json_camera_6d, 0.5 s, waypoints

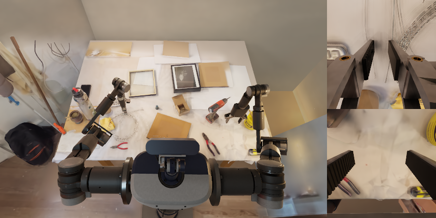R 463 89 1330, 1 55 84, 100 2 -2, 75. L -288 8 1490, 0 52 85, 21 84 -51, 22. Camera 1293, -1 -52 -85
{"right": {"position": [0.463, 0.089, 1.330], "rotation": [0.028, -0.837, 0.547, 1.000, 0.020, -0.020], "gripper": 0.075}, "left": {"position": [-0.288, 0.008, 1.490], "rotation": [0.977, -0.180, 0.112, 0.212, 0.835, -0.507], "gripper": 0.022}}

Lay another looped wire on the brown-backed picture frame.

{"right": {"position": [0.463, 0.089, 1.330], "rotation": [0.028, -0.837, 0.547, 1.000, 0.021, -0.020], "gripper": 0.075}, "left": {"position": [-0.290, -0.005, 1.499], "rotation": [0.977, -0.183, 0.111, 0.214, 0.836, -0.505], "gripper": 0.024}}
